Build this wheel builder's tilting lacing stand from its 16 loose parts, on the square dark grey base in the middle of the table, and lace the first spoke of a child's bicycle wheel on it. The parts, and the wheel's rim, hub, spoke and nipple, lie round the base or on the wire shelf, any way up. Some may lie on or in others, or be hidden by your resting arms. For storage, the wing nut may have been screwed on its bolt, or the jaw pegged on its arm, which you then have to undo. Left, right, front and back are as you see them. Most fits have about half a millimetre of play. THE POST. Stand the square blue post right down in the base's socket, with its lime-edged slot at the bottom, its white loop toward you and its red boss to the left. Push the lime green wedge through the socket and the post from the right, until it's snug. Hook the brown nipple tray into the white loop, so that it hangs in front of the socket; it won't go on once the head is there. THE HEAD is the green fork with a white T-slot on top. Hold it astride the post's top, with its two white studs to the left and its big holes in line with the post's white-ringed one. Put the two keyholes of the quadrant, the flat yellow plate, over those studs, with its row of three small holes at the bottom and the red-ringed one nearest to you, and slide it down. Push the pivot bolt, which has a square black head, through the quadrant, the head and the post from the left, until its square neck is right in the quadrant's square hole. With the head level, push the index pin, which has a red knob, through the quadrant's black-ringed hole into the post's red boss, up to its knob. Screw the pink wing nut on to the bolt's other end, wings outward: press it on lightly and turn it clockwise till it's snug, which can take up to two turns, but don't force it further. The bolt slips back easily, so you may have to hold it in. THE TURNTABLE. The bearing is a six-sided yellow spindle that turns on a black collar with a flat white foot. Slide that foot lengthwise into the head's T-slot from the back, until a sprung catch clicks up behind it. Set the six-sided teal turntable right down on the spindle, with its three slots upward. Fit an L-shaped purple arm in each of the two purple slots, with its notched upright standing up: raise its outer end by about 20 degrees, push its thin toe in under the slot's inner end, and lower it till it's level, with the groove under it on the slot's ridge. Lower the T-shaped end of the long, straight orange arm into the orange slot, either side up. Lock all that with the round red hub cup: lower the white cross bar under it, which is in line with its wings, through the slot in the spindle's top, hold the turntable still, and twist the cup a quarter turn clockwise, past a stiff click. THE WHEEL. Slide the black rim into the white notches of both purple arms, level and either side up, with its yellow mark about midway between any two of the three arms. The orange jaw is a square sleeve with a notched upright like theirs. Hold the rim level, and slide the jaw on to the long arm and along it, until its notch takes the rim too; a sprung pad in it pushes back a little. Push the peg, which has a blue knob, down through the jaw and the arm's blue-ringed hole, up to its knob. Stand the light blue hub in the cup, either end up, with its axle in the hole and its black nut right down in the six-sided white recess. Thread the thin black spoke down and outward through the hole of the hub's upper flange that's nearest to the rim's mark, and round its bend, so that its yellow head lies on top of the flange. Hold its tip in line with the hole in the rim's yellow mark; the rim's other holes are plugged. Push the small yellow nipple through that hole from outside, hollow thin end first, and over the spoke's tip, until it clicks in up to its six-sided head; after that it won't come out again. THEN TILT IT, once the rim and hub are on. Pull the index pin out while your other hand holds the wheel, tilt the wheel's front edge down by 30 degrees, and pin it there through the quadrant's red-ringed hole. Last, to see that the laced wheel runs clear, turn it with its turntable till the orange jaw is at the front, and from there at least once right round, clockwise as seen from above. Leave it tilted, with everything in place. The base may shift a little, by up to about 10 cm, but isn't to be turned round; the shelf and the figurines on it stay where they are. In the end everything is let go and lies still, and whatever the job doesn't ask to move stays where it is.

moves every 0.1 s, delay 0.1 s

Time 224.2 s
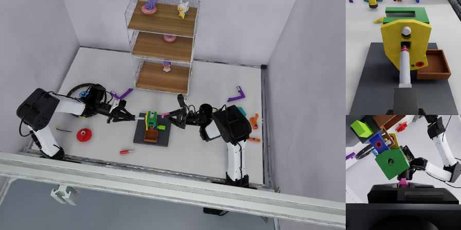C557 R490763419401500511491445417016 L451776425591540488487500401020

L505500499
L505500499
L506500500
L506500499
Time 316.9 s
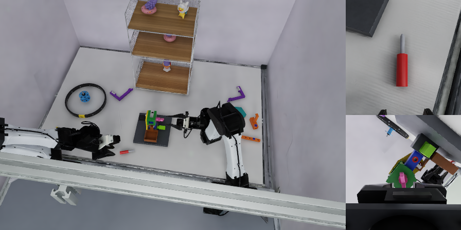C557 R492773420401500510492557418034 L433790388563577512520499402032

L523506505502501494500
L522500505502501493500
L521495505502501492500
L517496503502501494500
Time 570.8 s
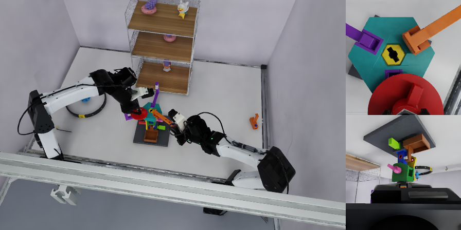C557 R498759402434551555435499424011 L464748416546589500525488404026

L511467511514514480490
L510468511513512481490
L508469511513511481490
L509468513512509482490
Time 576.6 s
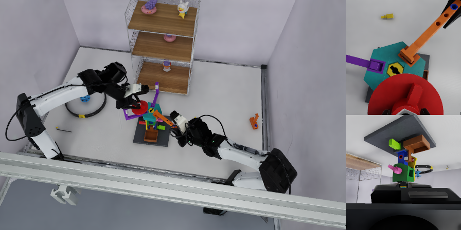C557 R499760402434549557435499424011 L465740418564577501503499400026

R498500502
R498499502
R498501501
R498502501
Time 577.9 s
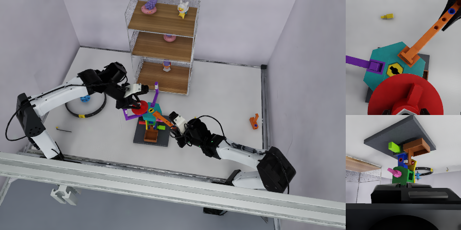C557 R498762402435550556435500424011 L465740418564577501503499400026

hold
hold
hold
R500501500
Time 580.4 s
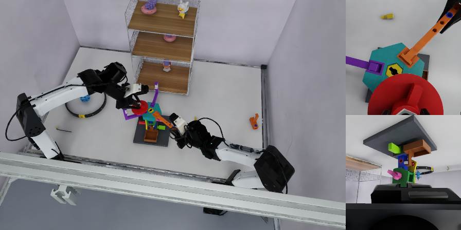C557 R498764402434548558434500425011 L465740418564577501503499400026

R507520493494500493490
R507520493494500493490
R507520494494500493490
R507520493494499493490
R507520493494499493490
R507519494494499493490
R504510496497500496490
R502501498499500499490
R502501498
R502501498
R502501498
R502501498
R502501498
R503501499
R502501499
R502501499
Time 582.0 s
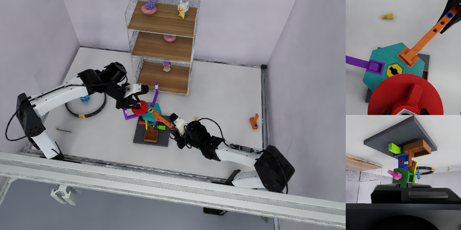C557 R498764402434548558434501425011 L465740418564577501503499400026

R501501498
R500498500
R500498500
R500498500
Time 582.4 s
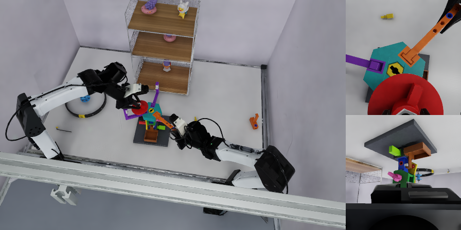C557 R498765401435550558434501425011 L465740418564577501503499400026

R499498500
R499498500
R499498500
R499498500
R499498500
R499498500
R499498500
R499498500
R500498501
R500498501
R499498500
R499498500
R499498500
R499498501501500501520
R499498500501500501520
R499498500501500501518
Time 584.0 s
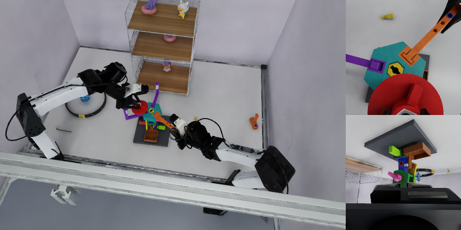C557 R499765401435550557434501425020 L465740418564577501503499400026

hold
hold
hold
hold
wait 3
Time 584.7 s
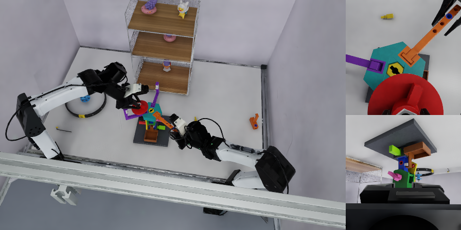C557 R499764401435549558434501425029 L465740418564577501503499400026

hold
hold
hold
R501502500
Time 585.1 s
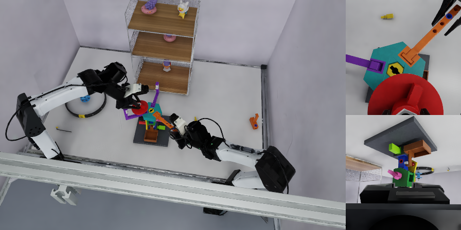C557 R498764401434548558434500425029 L465740418564577501503499400026

R501503500
R501503500
R501503500
R501503500
R501502500
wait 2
R501499498499499498500 L502501503497493504490
R502496497498499497500 L505503505494486507490
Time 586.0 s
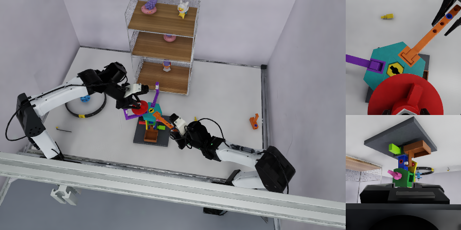C557 R498764401434548558434500425029 L465741418564577502503499400026

R501489498498499498500 L507503507492479509490
R500480499 L506501506491476510490
R497476502501500501500 L503499505492474511490
R496477502502500502500 L501498506492473511490
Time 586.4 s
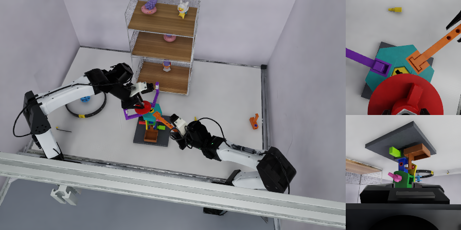C557 R499763401435551557434500425029 L469743420557582506520493402026

R498486501 L500499506494472511490
R499490501 L499501505494471510490
R499490502 L498501504495470510490
R499489502 L497500505497470509490
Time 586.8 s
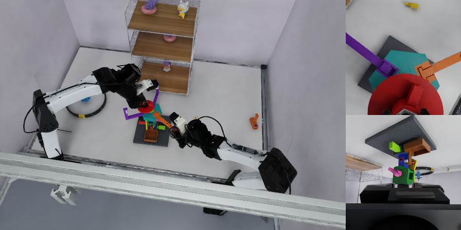C557 R499761401435550557434500425029 L472743422547587514546490412026

R498489502 L497499505498470509490
R498490501 L496499505499470508490
R499492501 L496498505501470507490
R500497500 L495498505502469507490
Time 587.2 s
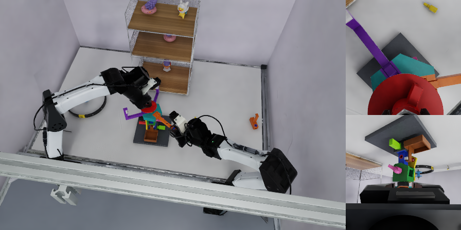C557 R498759401435549558434500425029 L475744423538590522565491424026

L493497505504468506490
L492496505505468505490
L492497505506468504490
L493497505508468502490
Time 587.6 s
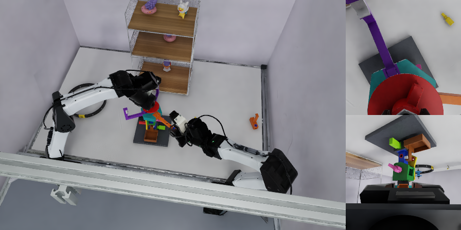C557 R499759401435549558434500425029 L477744423528590532583494444026

L492500506507475502490
L489503505506483503490
L488503505505489503490
L488504505504493504490
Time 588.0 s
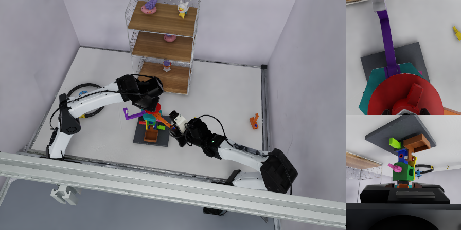C557 R499759401435549558434500425029 L478745423521589540592495462026

L489507503504495504490
L492504503504496503490
L493500503504497502490
L495493503505498501490
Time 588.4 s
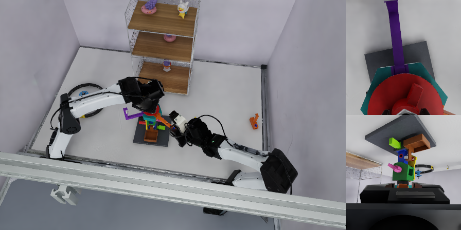C557 R499759401435549558434500425029 L477749423517590541594497466026

L494493503504498501490
L493494503504498502490
L493494503504499502490
L493494502504499502490
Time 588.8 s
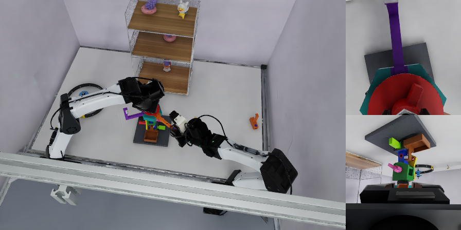C557 R499759401435549558434500425029 L477749423517589542594498467026

L494495501503499501490
L495495500
L495495499
L497494499
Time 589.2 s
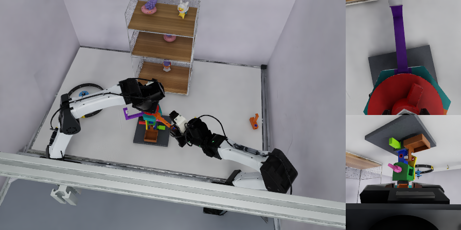C557 R499759401435549558434500425029 L476749424515588545595500467026

L497494499
L498496499
L498498499
hold
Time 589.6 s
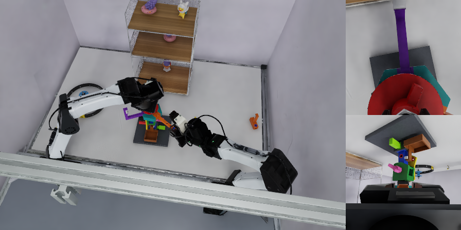C557 R499759401435549558434500425029 L475747424516588545595500468026

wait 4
L503503500499501500490
L505505499499502500490
L505505499
L505505499
L505505499
L505504499
L505504500
L505504500
L505504500
L505504499
L504504499
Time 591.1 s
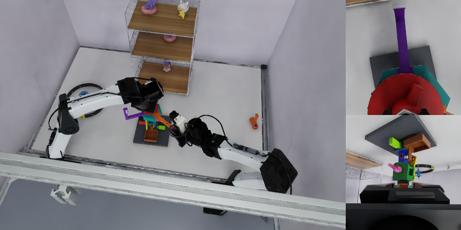C557 R498759401435549558434500425029 L476747424516588545594499467026

L503503500
L502503500
L501503500
L501503500
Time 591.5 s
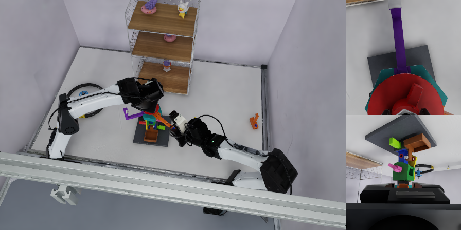C557 R498759401435549558434500425029 L476748424517588544594499466026

L501503501
L501503501
L501502501
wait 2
L500497500
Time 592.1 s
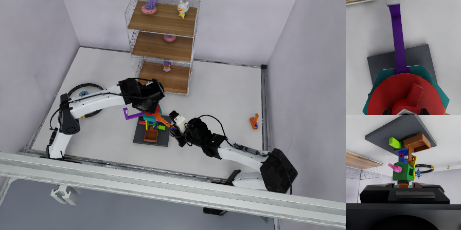C557 R498759401435549558434500425029 L476749424516588544594500466026

L500497500
L500497500
L500497500
L500497500
L500497500
L500497500
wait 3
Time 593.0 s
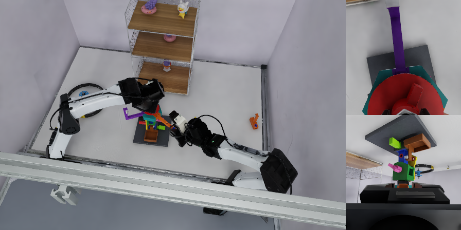C557 R498759401435549558434500425029 L477748424517588544594499466026

hold
L499501500500500501490
L499502499500500502490
L499503499
L500505499
L499509499
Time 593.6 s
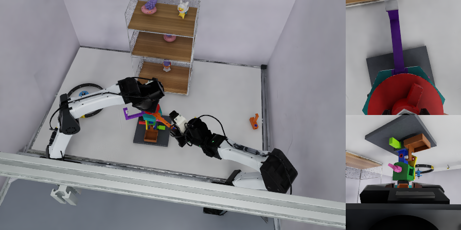C557 R498759401435549558434500425029 L477747424518588545594498466026

L499510499
L499511499
L498512499
L498514499
L498516499
L499513499
L500509500
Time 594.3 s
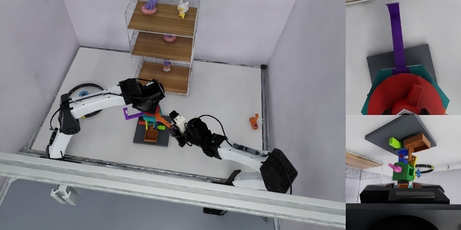C557 R498759401435549558434500425029 L476750423516588544594500466026

L500506500
L499506500
L499506500
L499506499
L499504499
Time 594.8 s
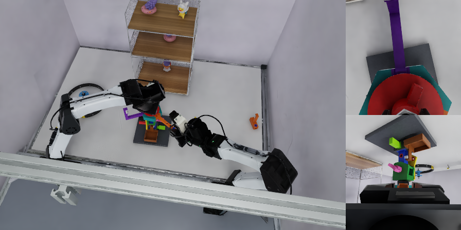C557 R498759401435549558434500425029 L477751423515589544594500466026

hold
hold
L498499499
L498499499
